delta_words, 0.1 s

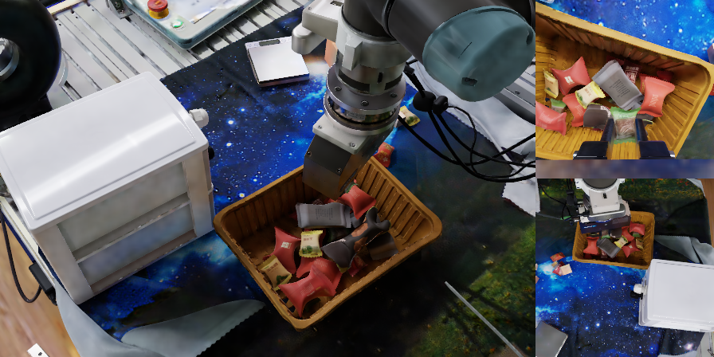R 112 607 460, 0 100 1, 61 -1 79, 21. Camera 724, 1 79 61, 100 -1 0

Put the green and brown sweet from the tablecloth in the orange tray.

R left 64 down 15 near 76 cw 4 close 7
